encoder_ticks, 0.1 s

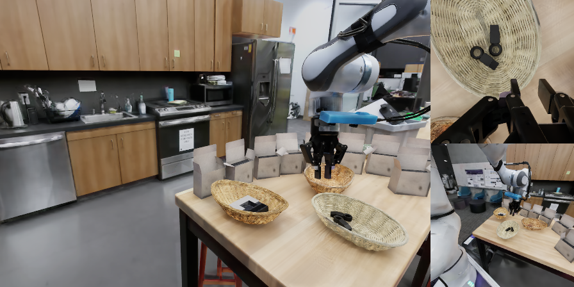R joints -36 0 27 -122 6 108 7, 471 -50 134, -24 14 -96, 33 94 5, 28. Camera 77 516 423, 84 -45 -31, -47 -88 1
1641,2045,2353,662,2120,3280,2129,28

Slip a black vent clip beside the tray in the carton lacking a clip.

1635,2141,2340,673,2067,3233,2150,29
